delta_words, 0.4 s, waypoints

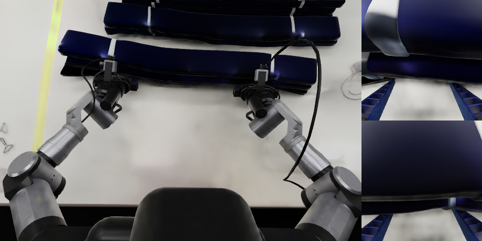R 288 966 384, 2 68 73, 100 1 -3, 103. L -247 966 421, 9 67 74, 99 0 -12, 102. Camera 1003, 0 97 24, 100 0 0

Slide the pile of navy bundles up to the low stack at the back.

R right 2 up 2 away 43 tipaway 4 open 1 L right 1 up 1 away 42 tipaway 3 open 1
